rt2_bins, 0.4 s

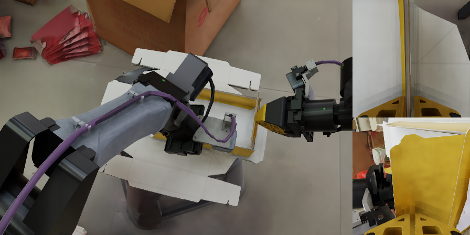R 349 -136 105, 7 84 -54, -8 -53 -84, 0. L 309 -22 24, -7 -40 -92, -99 11 2, 3. Camera 118 7 700, 34 4 -94, 10 -99 0

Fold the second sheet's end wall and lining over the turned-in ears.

0 129 136 118 127 127 127 255 128 128 128 128 128 128 255
